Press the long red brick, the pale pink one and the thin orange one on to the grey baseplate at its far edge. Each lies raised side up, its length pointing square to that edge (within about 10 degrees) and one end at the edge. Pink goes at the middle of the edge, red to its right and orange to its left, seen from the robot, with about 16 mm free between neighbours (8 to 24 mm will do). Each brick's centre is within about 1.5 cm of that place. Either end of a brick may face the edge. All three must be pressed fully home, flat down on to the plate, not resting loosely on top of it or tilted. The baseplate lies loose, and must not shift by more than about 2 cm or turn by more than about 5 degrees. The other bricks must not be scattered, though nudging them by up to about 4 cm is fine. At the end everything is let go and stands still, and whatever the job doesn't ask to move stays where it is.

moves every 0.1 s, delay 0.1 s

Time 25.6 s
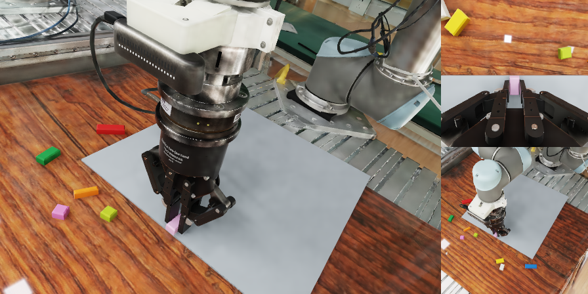C537 R502587321500600500581500441019

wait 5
R500499500
hold
R500495500
R500491500
R499480500
R498473500
R484464504500506500506
R470461509500511500506
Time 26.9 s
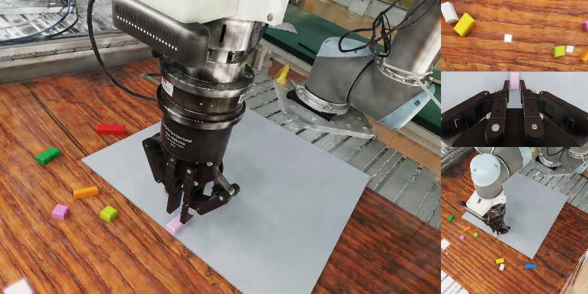C537 R501580321501600501581500441019

R448471514499517501506
R439487518500519501500
R437501518500522500500
R442503516500522500500
R459508512500519500500
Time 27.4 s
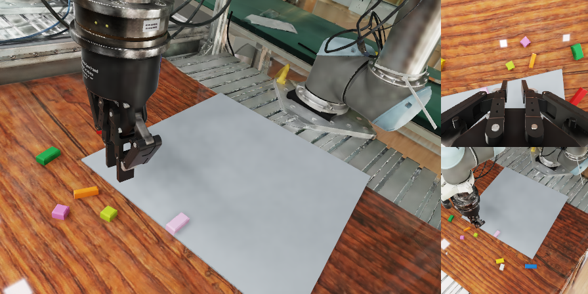C537 R478571327500600500561500421025

R472511508500516500500
R488509504500509500500
R494504502500504500500
hold
hold
